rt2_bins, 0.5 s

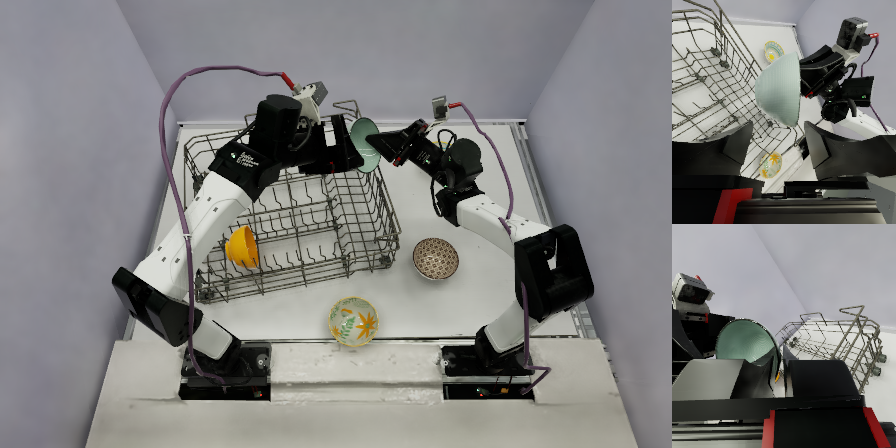R 406 -36 336, 58 77 26, 72 -35 -60, 7. L 329 33 356, 59 -65 -47, -38 -74 55, 82. Camera -172 46 966, 50 0 -87, -1 -100 0

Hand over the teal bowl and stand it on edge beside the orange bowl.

0 129 128 127 128 129 128 255 139 121 120 128 128 129 0
